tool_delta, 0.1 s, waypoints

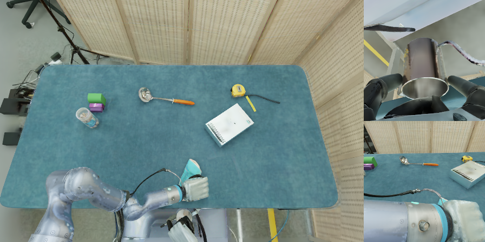R 15 886 -96, 13 89 43, -92 -6 40, 61, tips -7 89 121, -25 143 138, -26 77 91, -40 74 78, -56 68 70. L 61 859 32, -7 100 6, 100 7 5, 26, tips -5 95 114, 15 125 141, 25 76 97, 36 77 77, 51 74 68. Camera 869, 1 93 36, 100 -1 0

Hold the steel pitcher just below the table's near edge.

R500500500500500500454t500499501i500499500 L478499498500491501501t500500500i500501500
